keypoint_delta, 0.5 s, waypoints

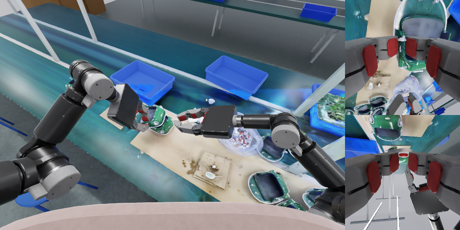R 29 585 420, -79 50 36, -43 -4 -90, 21. L -126 636 437, 28 93 22, 16 -27 95, 14. Base. Camera 808, 1 79 61, 100 -1 0

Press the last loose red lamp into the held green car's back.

R488484493486477500493484506 L500500500500501496501499504
